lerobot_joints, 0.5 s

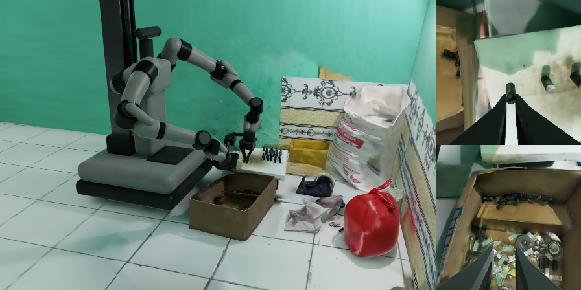R joints -26 61 -46 -111 16 10 -51, 400 -100 215, 1 70 -72, 100 -2 0, 21. L joints -53 38 -68 -78 -50 -53 -53, 401 145 171, -11 -2 -99, 1 100 -2, 8. Camera 898 -1663 918, -31 89 -34, 94 33 0
{"right_j1.pos": -26.2, "right_j2.pos": 60.9, "right_j3.pos": -46.1, "right_j4.pos": -111.2, "right_j5.pos": 16.2, "right_j6.pos": 10.1, "right_j7.pos": -51.0, "right_grip.pos": 23, "left_j1.pos": -53.2, "left_j2.pos": 38.0, "left_j3.pos": -68.3, "left_j4.pos": -78.3, "left_j5.pos": -49.7, "left_j6.pos": -53.0, "left_j7.pos": -53.1, "left_grip.pos": 9}

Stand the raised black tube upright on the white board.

{"right_j1.pos": -26.2, "right_j2.pos": 60.9, "right_j3.pos": -46.1, "right_j4.pos": -111.2, "right_j5.pos": 16.2, "right_j6.pos": 10.1, "right_j7.pos": -51.0, "right_grip.pos": 24, "left_j1.pos": -52.6, "left_j2.pos": 36.8, "left_j3.pos": -68.3, "left_j4.pos": -76.7, "left_j5.pos": -50.6, "left_j6.pos": -52.7, "left_j7.pos": -53.7, "left_grip.pos": 6}
